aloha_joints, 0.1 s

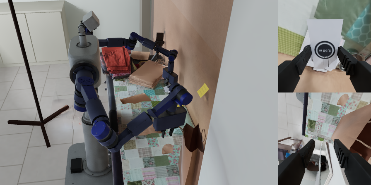R joints -14 14 41 -96 94 119 -82, 394 -600 391, -5 6 -100, 97 23 -4, 34. L joints 7 77 21 -41 83 -71 -55, 641 323 57, 2 11 -99, -45 89 9, 45. Camera 125 -1551 1311, 11 82 -56, 99 -14 0
[0.131, 1.336, 0.370, -0.707, 1.457, -1.247, -0.959, 0.55, -0.237, 0.245, 0.708, -1.674, 1.647, 2.080, -1.435, 0.41]

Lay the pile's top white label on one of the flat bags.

[0.104, 1.325, 0.363, -0.733, 1.458, -1.273, -0.969, 0.52, -0.237, 0.245, 0.708, -1.674, 1.647, 2.080, -1.435, 0.42]
